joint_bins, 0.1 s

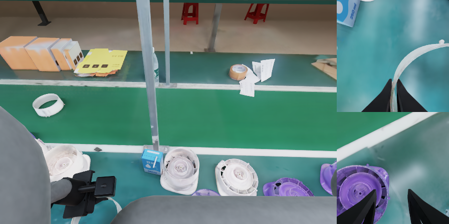R joints 27 38 67 -124 -1 87 -49, 275 -626 164, 39 -38 -84, -53 -84 13, 39. L joints -70 93 -116 -118 4 -5 -18, 218 244 100, 16 -42 -89, -99 -9 -13, 6. Torso joints 646. Base. Camera 66 60 614, 69 0 -72, 0 -100 0

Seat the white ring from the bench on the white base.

128 128 128 128 128 128 128 114 122 129 130 119 131 138 121 0 128 128 128 128
